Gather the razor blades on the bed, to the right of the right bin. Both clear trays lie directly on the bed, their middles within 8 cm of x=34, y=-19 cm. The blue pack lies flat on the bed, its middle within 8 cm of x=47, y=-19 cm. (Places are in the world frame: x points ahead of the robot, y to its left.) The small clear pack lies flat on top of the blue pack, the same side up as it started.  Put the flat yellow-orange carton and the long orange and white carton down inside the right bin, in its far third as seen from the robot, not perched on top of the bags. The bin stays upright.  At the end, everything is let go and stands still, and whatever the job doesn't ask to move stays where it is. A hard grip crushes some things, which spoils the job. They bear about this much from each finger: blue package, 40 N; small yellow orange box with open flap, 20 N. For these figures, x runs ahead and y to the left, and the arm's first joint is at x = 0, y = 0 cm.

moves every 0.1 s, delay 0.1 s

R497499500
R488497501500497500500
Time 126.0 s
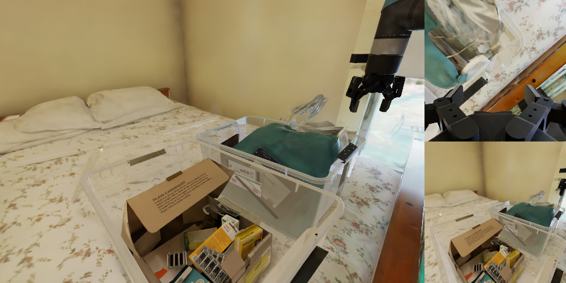C525 R619547405500600500600500503085

R474495503500494500500
R459493503501490500500
R444493500501488499500
R429493494501486499500
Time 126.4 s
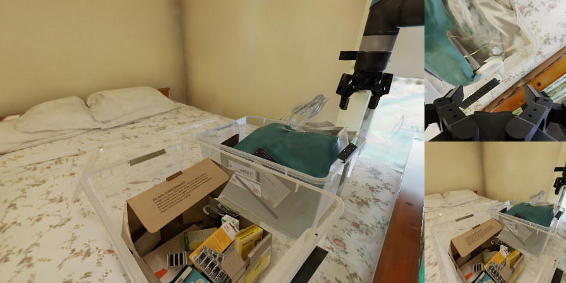C525 R609545406500600501599500511085

R416496486501484499500
R405499475501482500500
R398504461502481500500
R393509445501481500500
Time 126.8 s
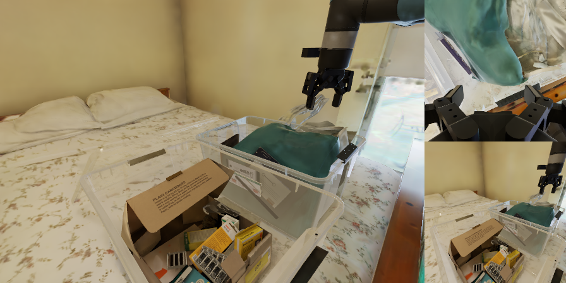C525 R582543402500600502596500529085

R394514429502481500500
R398519414501481500500
R407523403502481500500
R419526396501482500500
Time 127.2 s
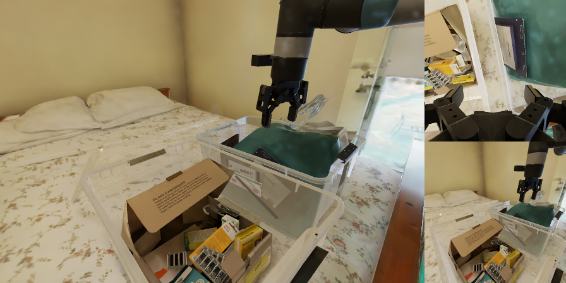C525 R539548373498600504584499554085

R434527395501484501500
R448527400500487501500
R462525413501489501500
R475520432501492500500
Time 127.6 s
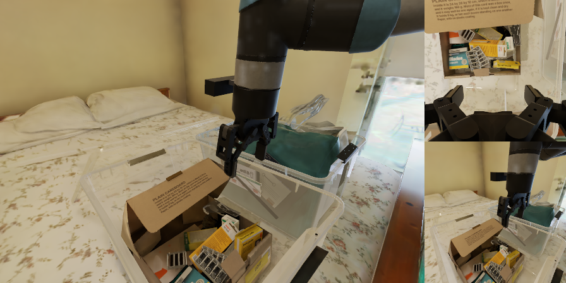C525 R516556336496600505572500569085

R487514458501495500500
R495507481
R499504496
R500502500
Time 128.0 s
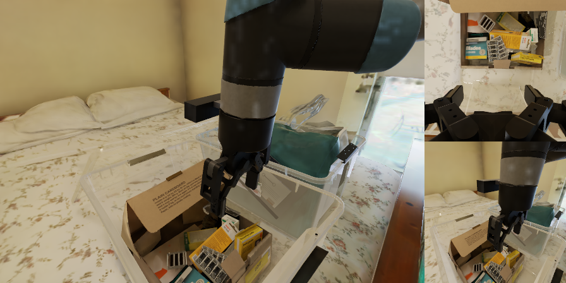C525 R511560321495600505568500574085

R500503500
R501503500
R501503500
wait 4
R496511502501499500500
R485537507503498501500
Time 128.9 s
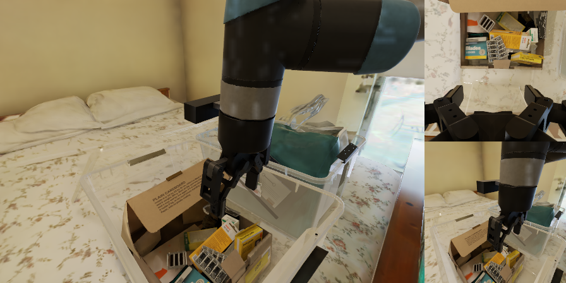C525 R511561321495600505568500573085

R473570514506496502500
R470595519508495503500
R475601521509494503500
R484589518509495503500
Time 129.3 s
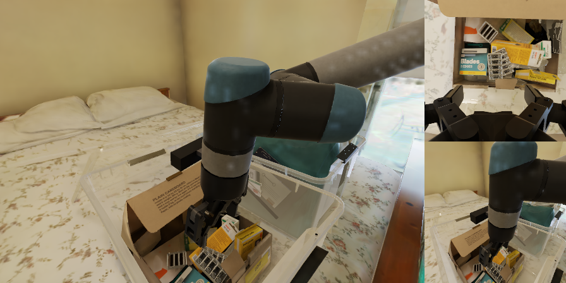C525 R502586326491599513564496576085

R492561513506497502500
R498528506503499501500
R500507502
hold
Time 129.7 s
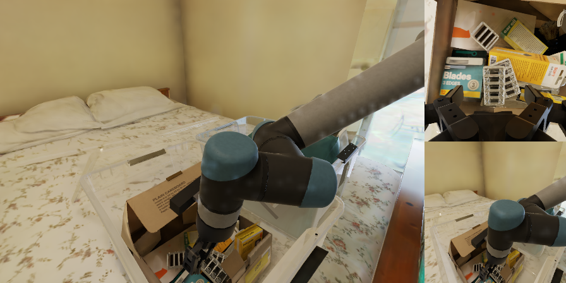C525 R498606330488597519562492578085

hold
hold
R499506502500500500462
R499512503500500500462
R498516503500500499463
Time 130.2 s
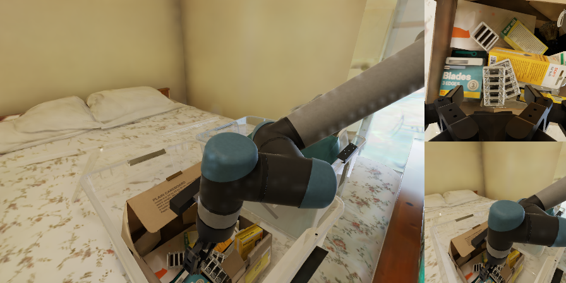C525 R498607331488597519562492578077

R498516503499500499478
R498513503499500500493
R499510503
R499508502
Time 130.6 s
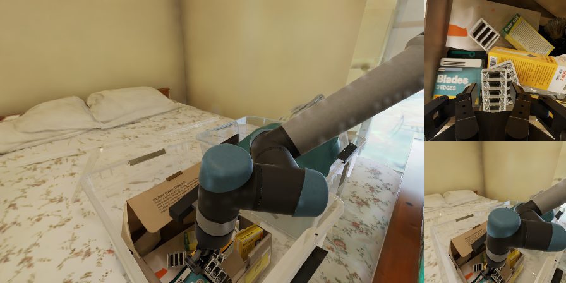C525 R498612331489598518562492578047

R499508502
R499506502500500499460
R499503502500500500460
R500501501500500500460
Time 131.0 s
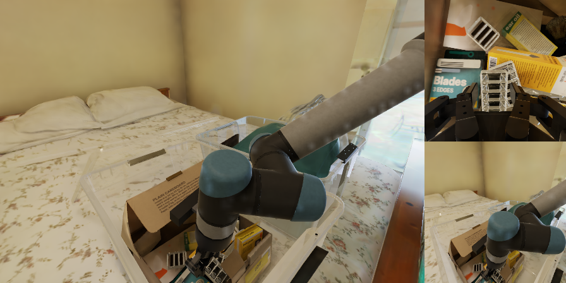C525 R498615332489598518562492578040

R500500501500500500466
R500500501500500500465
R500499501500500500465
hold
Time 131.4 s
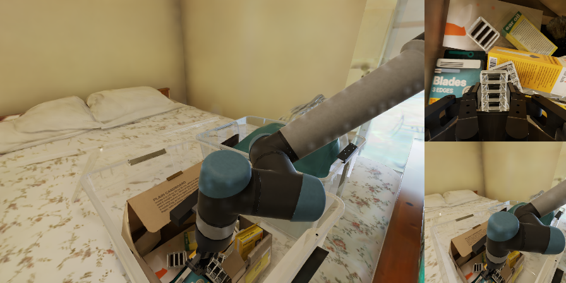C525 R498615332489598519562492578035

hold
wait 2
R498493503
R496486505
R492471508
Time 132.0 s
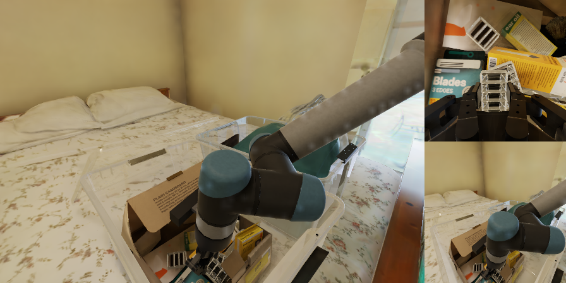C525 R497614332489598519562492578035

R490460510
R498445506
R507437501
R513431496
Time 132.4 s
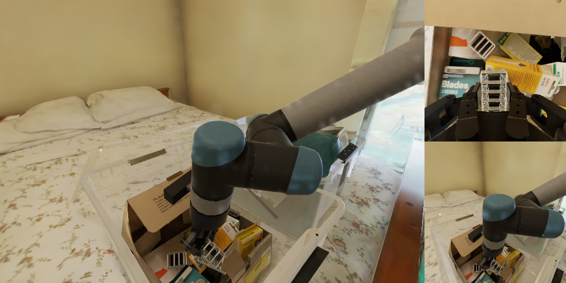C525 R496601335490598519562491578035

R513432496
R513432495
R514432495
R514431495
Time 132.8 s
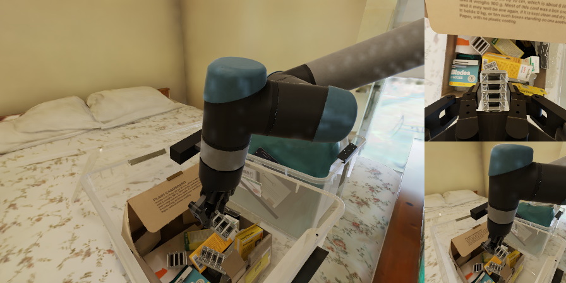C525 R502578333490598519562491578035

R514432495
R508454497
R503478498
R500494499
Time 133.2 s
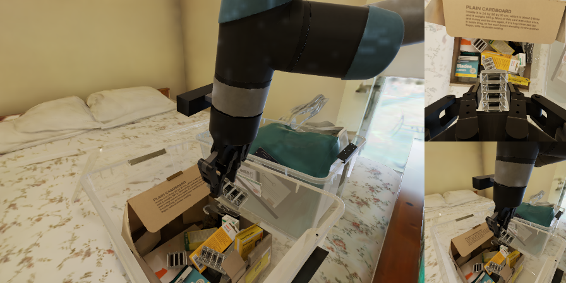C525 R506559332490598519562492578035

R500495499
R500495499
R500495500
R500496500
R500497500
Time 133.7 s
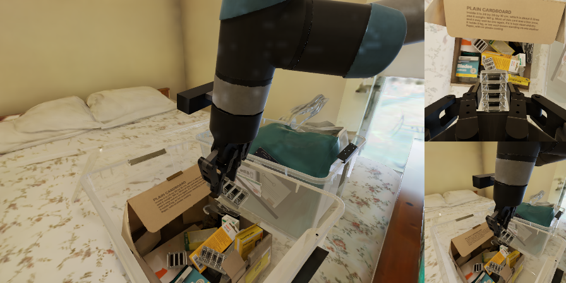C525 R506559332489598519562492578035

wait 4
R501500504
R503499517500503500490
R508497536499506499490
R514496556499510499490
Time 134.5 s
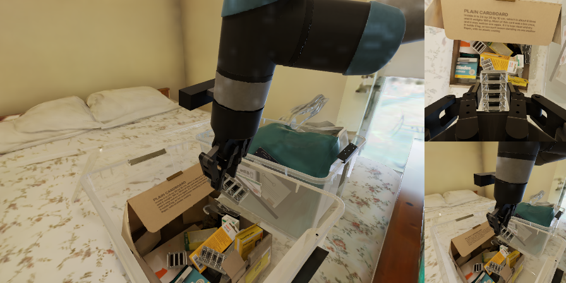C525 R506557335489598519563492577035

R522496573498513498490
R531496587498516498490
R541496598497519498490
R553496604497521499490
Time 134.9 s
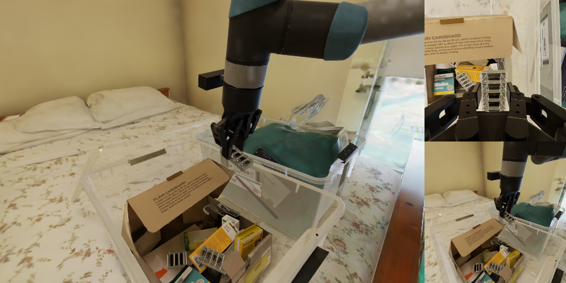C525 R515555363494598518576492565035

R565496606497523499490
R577496605496524499490
R588497601496526499490
R598499594495527499490
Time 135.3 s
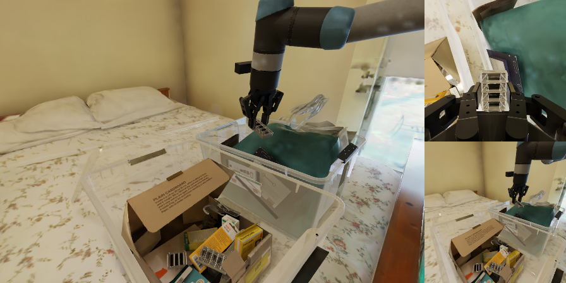C525 R535553397499599516590494544035

R607500583495528499490
R613502572495528500490
R616503558495529501490
R616505545495529501490
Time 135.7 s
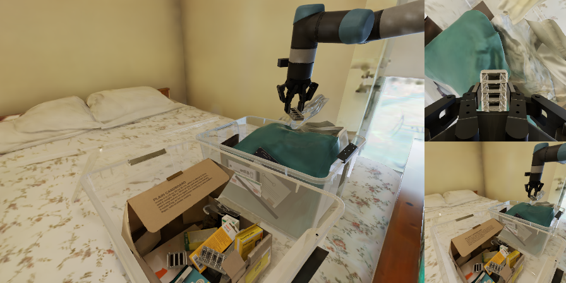C525 R577552432505600509600495506035

R613506532495529501490
R608508520496528502490
R602509509496527503490
R594510499497525503490
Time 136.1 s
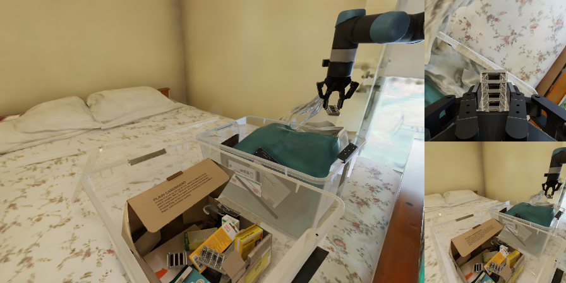C525 R614553443505600503596496474035

R585511493497524502490
R574511487497522502490
R564511485497521503490
R553511483498518503490
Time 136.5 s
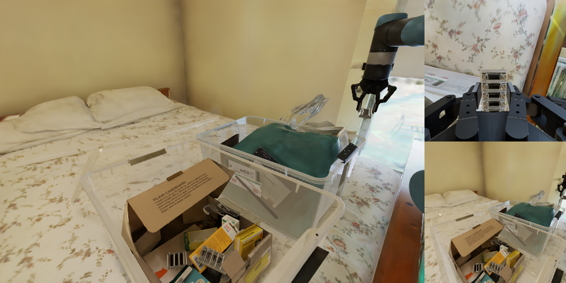C525 R649556441501600498582498443035

R544511484498516502490
R533509485498512502490
R524507488499509502490
R513506492499505501490
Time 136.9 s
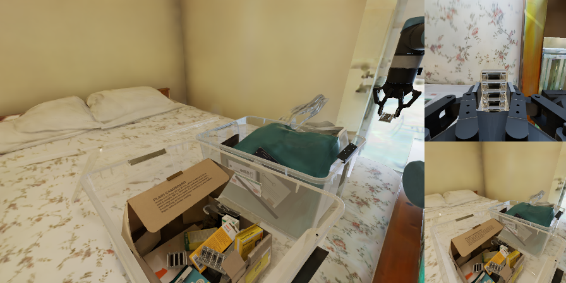C525 R664559436498600496569499428035

R506504496
R501503499
R500503499
R500503500
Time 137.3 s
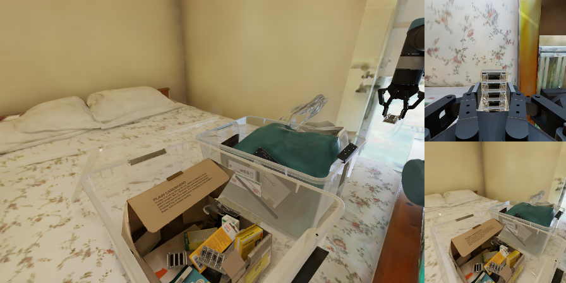C525 R667560435498600496567499426035

R500503500
R500502500
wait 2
R501505502
R502514507
R504528514
R505543520
R505556522
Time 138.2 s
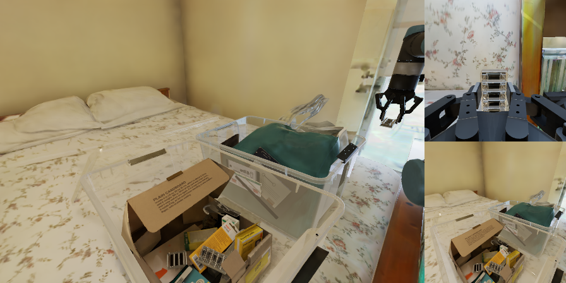C525 R668567438498600496567498426035

R504566521
R503573518
R501577512
R499578506
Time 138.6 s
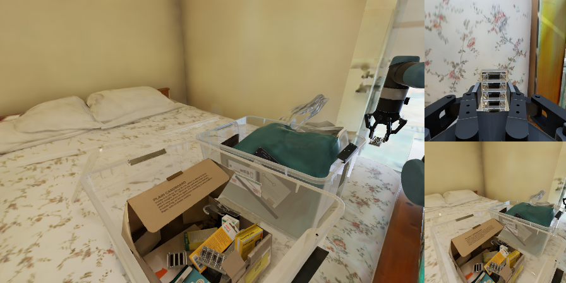C525 R669587445498600496567498426035

R496576498
R495570493
R493562487
R493553485
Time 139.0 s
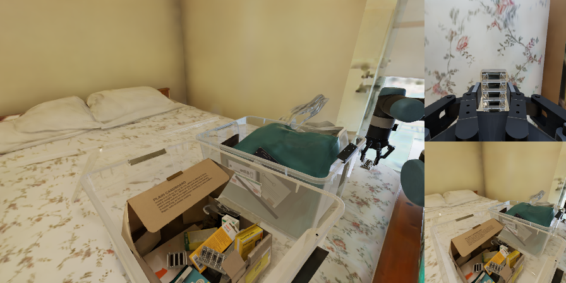C525 R668617445498600496567498426035

R493542485
R495531487
R496518491
R497508495
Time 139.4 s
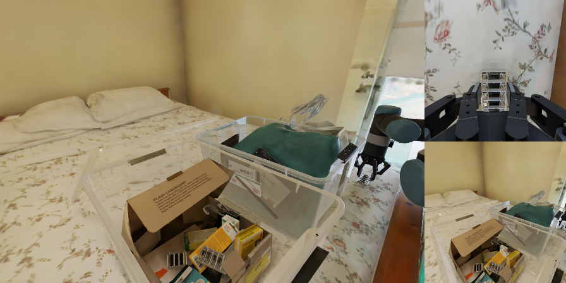C525 R667632441498600496567498426035

R499502499
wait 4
R499502500
R499502500
R499503500
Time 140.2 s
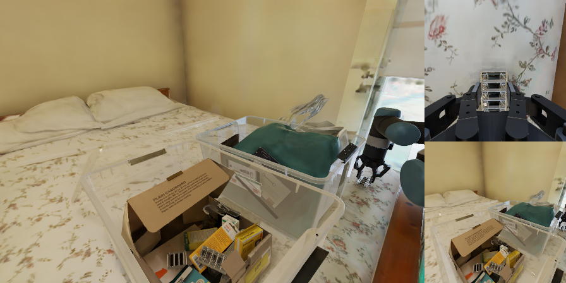C525 R666633440498600496567498426035

hold
R500502499
R500502499
R500503500
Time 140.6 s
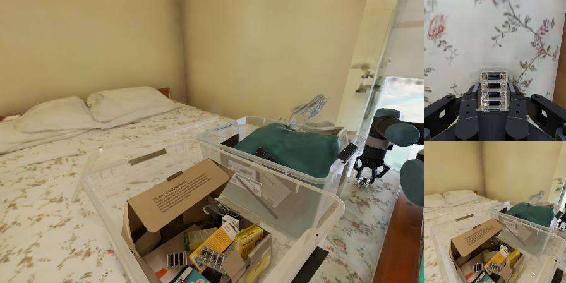C525 R666634440498600496567498426035

R500502500
R500502500
R500502500
R500503500
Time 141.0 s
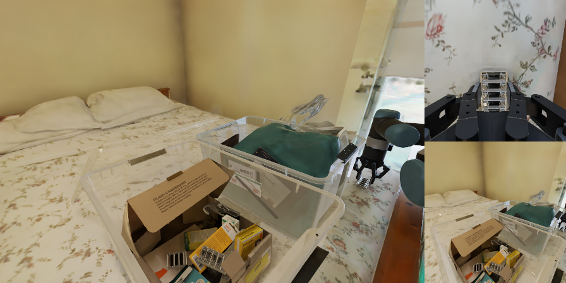C525 R666635440498600496567498426035

R500503500
R500503500
R500503500
R500502500
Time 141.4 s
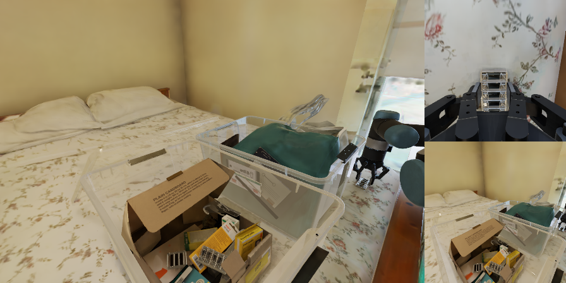C525 R666636440498600496567498426035

R500500500
R500500500
hold
hold
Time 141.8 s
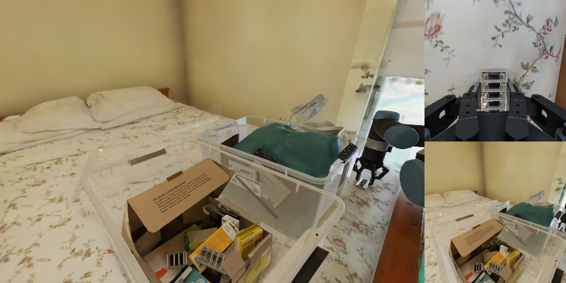C525 R666636440498600496567498426035

R500500500500500500514
R500500501500500500513
R500500501500500500513
R500500500500500500508
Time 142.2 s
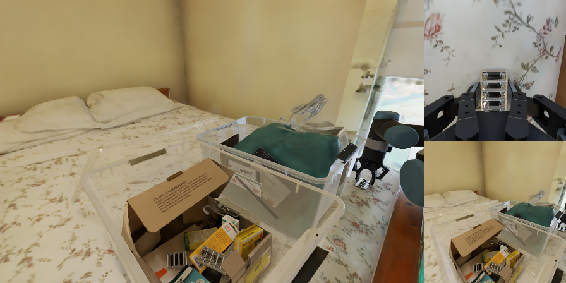C525 R666636440498600496567498426043

hold
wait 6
R500485500
R500470500
R501450500
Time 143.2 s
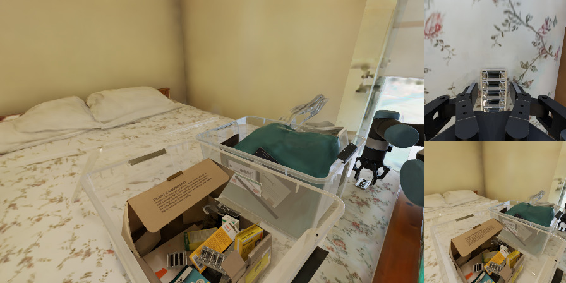C525 R666634440497600495567498426047

R501442498
R501436497
R501437497
R501437498501500500487
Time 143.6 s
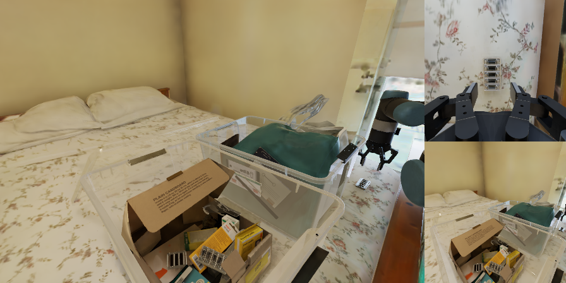C525 R666613438497600495567498426047

R502437497501500500487
R502436497501500500488
R502436497
R501436497
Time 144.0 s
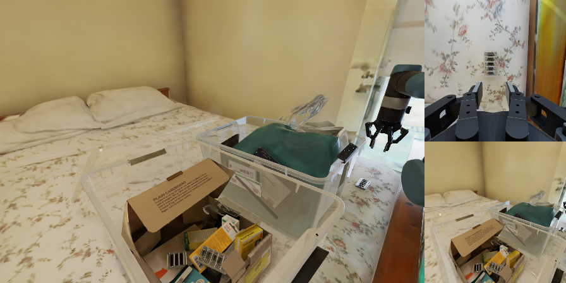C525 R666591437497600495567498426034

R501437496
R501437496
R501437496
R501459498
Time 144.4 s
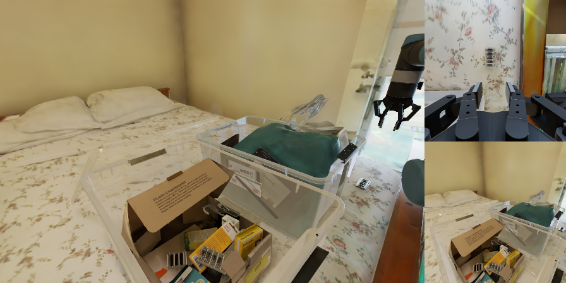C525 R666568435497600495567498426034

R501482500
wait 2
R499499501
R493497503
R483496507
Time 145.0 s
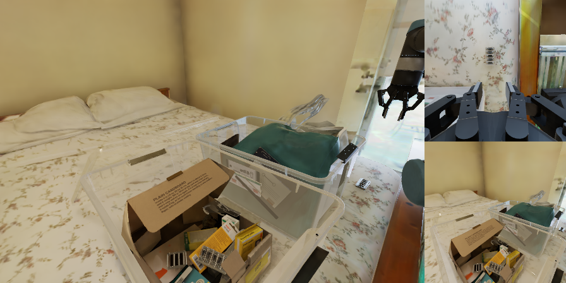C525 R666561435497600496567499426034

R471494510499500500500
R461493512
R450492512498501499500
R440492511
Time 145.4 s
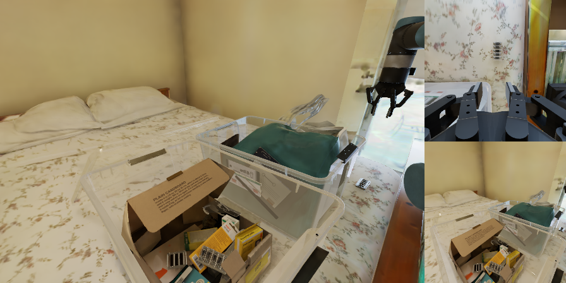C525 R655558438497600495567498426034

R430492509498501499500
R422493504498501499500
R413494498497501499500
R405495489498501498500
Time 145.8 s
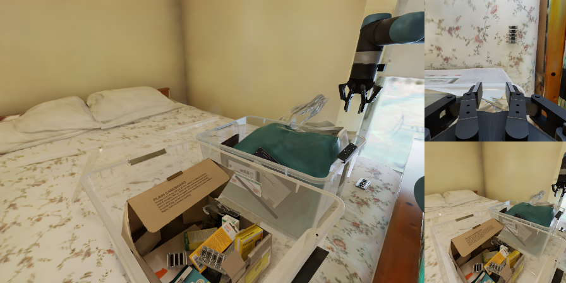C525 R629556441499600493566495425034

R399496480498501498500
R395497469498501497500
R394499458498501497500
R394501445498501496500
